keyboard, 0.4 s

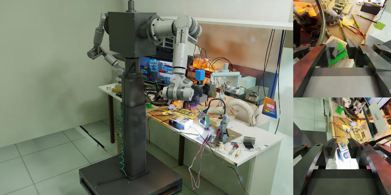R 179 679 1772, -3 71 70, 83 -37 42, 29. L 21 818 2172, 62 73 -29, -37 -5 -93, 22. Base. Camera 907, 0 34 94, 100 0 0

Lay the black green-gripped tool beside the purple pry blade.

R> z2 L> d72 f29 s31 i3 q9 j3 x1
